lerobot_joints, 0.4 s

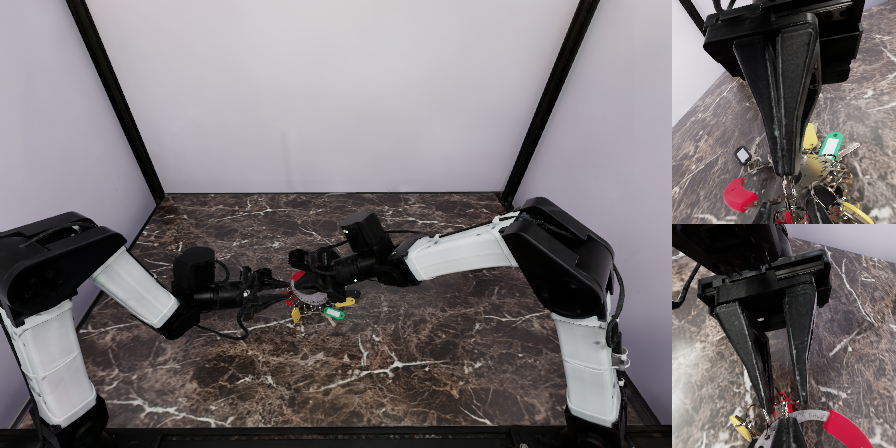R joints 53 119 74 11 -32 -34, 283 74 95, 5 88 -47, 97 6 22, 2. L joints -29 106 28 60 44 37, 283 109 78, 26 -94 -22, -91 -16 -39, 19. Camera -171 2 656, 76 0 -65, -1 -100 0
{"right_j1.pos": 52.8, "right_j2.pos": 118.6, "right_j3.pos": 73.6, "right_j4.pos": 11.1, "right_j5.pos": -31.8, "right_j6.pos": -34.0, "right_grip.pos": 2, "left_j1.pos": -28.6, "left_j2.pos": 106.1, "left_j3.pos": 27.7, "left_j4.pos": 60.5, "left_j5.pos": 44.1, "left_j6.pos": 36.9, "left_grip.pos": 21}

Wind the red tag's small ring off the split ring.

{"right_j1.pos": 52.8, "right_j2.pos": 118.6, "right_j3.pos": 73.6, "right_j4.pos": 11.1, "right_j5.pos": -31.4, "right_j6.pos": -34.0, "right_grip.pos": 0, "left_j1.pos": -28.7, "left_j2.pos": 106.2, "left_j3.pos": 27.8, "left_j4.pos": 60.4, "left_j5.pos": 44.8, "left_j6.pos": 36.7, "left_grip.pos": 20}
